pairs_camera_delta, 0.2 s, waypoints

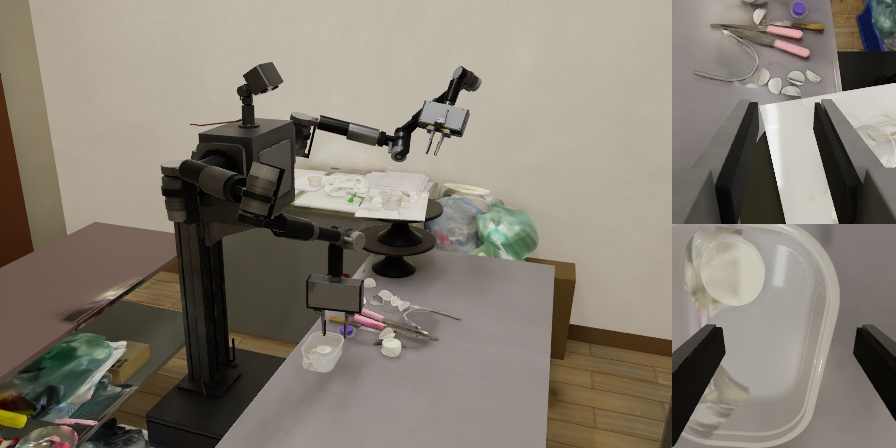R -3 305 1682, -1 94 33, 98 8 -19, 54. L 319 -243 1986, -35 92 -18, -90 -27 34, 22. Camera 941, 0 -94 -34

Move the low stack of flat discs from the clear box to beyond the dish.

R: position x=-26 y=+1 z=+0 rotation rx=+0.3 ry=+5.4 rz=+1.3 grip=-2 | L: position x=+0 y=+0 z=+0 rotation rx=+0.3 ry=+0.5 rz=+0.0 grip=-1
